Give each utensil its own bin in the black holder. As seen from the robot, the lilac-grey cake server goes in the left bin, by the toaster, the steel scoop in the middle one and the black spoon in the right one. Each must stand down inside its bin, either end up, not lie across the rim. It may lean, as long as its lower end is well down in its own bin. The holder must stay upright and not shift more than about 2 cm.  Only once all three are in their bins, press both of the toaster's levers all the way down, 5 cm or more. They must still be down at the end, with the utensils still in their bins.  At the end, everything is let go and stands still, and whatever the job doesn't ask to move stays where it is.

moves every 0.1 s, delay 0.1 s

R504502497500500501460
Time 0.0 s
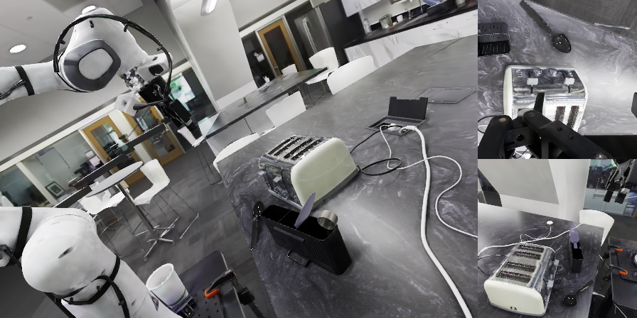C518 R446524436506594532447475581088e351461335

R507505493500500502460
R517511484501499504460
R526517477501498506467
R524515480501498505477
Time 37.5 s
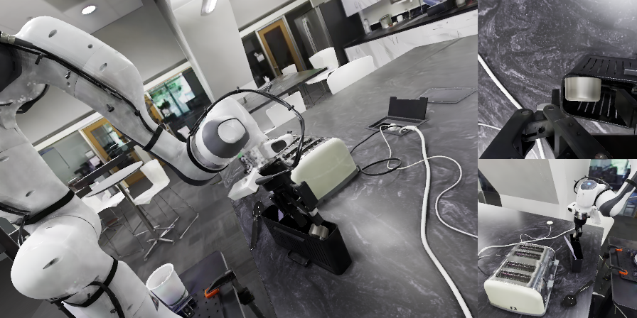C518 R496599377519593470445536576061e409455362

R511515498
R512515497
R511514497
R511514497
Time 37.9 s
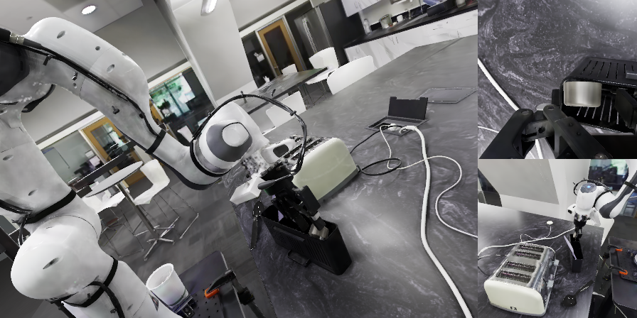C518 R496601376520593470446536576061e411456363

R511514497
R511511498
R510510499
R510508499
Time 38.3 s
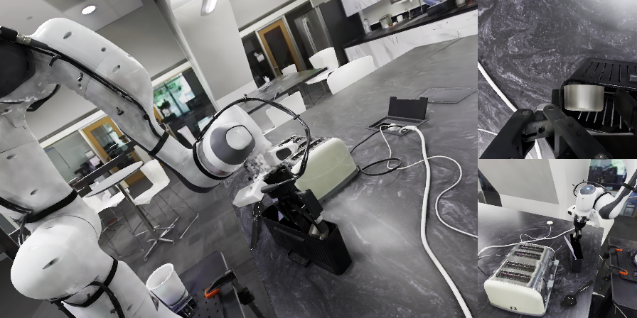C518 R497603376520593470446536576061e413456363

R509507499
R509506499
R509506499
R508506500
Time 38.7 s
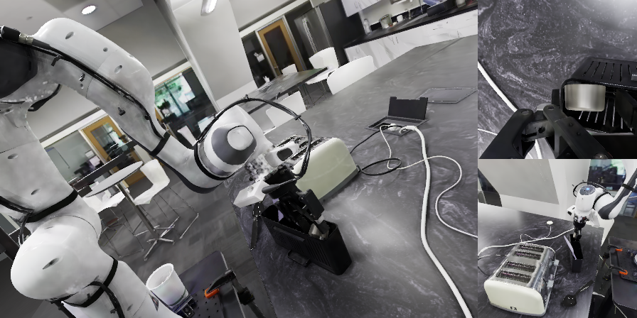C518 R498604376520593470446536576061e414457364

R505505500
R503503501
hold
hold
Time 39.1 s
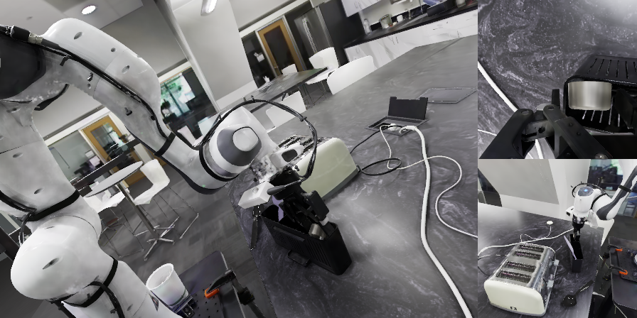C518 R499605376519593470446536576061e416458364

R499498501
R498498500
R498498500
R498498500
R498498500
R498498500
R498498500
R498498500
R498498500
R498498499
R498499499
R498499499
R498500499
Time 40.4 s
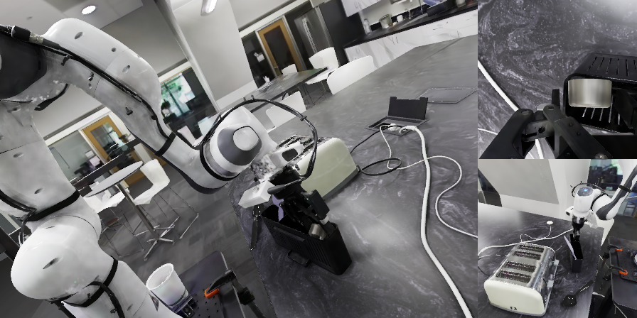C518 R500605376520593470446536576061e416458365

hold
hold
hold
hold
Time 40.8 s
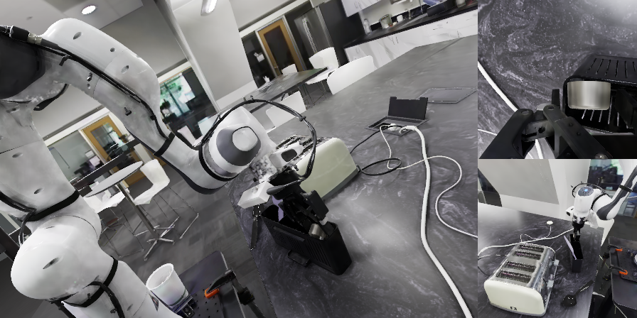C518 R499605376520593470446536576061e416458364

hold
R500500500500500500460
R500500500500500500460
R500500500500500500460
R500500500500500500460
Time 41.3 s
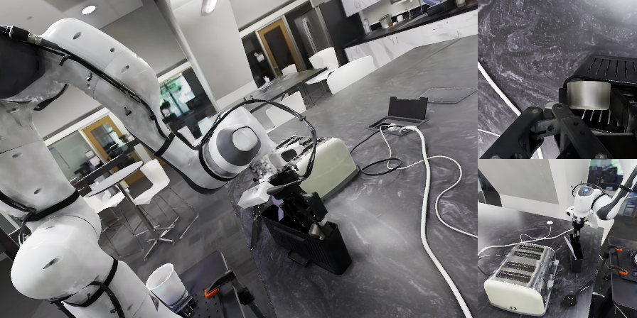C518 R499605376520593470446536576044e416458364

R500500500500500500460
R500500500500500500460
R500500500500500500460
hold
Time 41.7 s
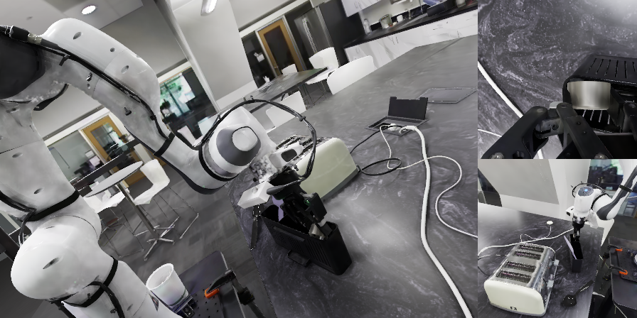C518 R499605376520593470446536576041e416457364

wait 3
R501497499
R501494498
R501485497
R501477495
R499462494497500500490
R496450495495500499490
R491438501492500499490
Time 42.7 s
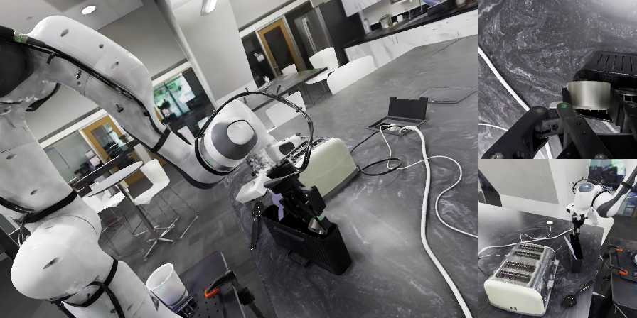C518 R501599374521592468448538576040e411456362

R486430509490500498490
R479434522489500498490
R474440531489500498490
R474459533492501499490
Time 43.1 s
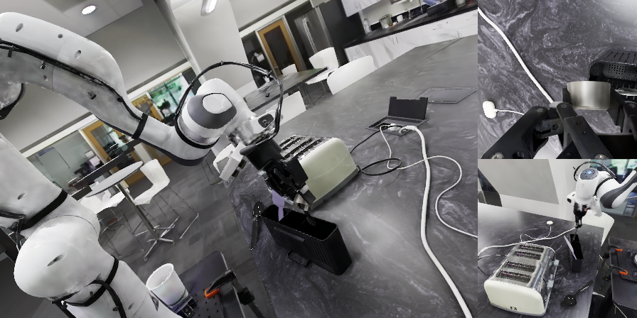C518 R498580377525588459449548572040e398452359

R478476529494502500490
R484489523496502501490
R489495517497502501490
R492497515498502502490
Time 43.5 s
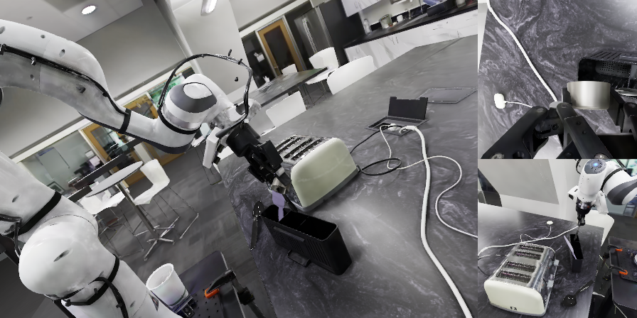C518 R492572385527584454450554568040e391451357

R494498513499502502490
R494498513499502502490
R494498513
R494499513499502502490
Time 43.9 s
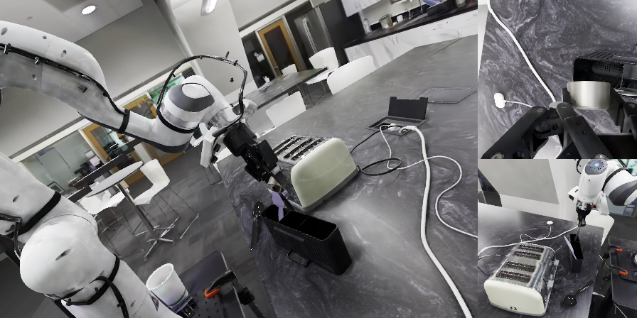C518 R490571387527584453451554568040e391451358

R494499514
R495499512
R497500510
R498500507
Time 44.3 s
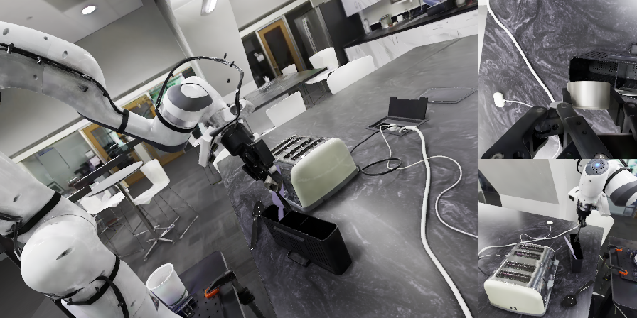C518 R488571389528583452451555568040e391451358

R499500506
R499500506
R499500506
R500501506
